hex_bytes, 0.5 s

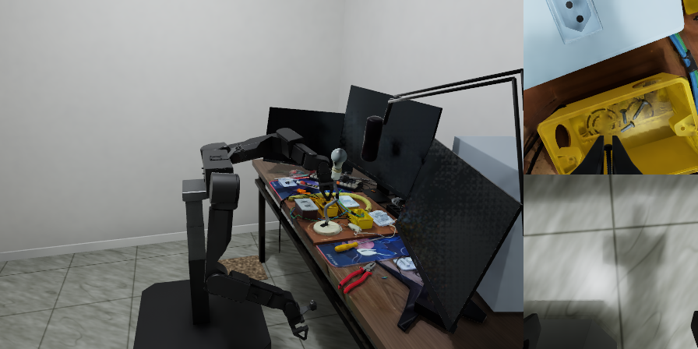R 170 1213 1373, 37 92 8, 19 1 -98, 99. L 306 727 1672, 18 98 -1, -9 0 -100, 5. Base. Camera 815, 0 34 94, 100 0 0

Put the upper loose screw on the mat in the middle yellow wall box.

80080080080080080002C7BF85B8E27D07DD7F7FFF800800800
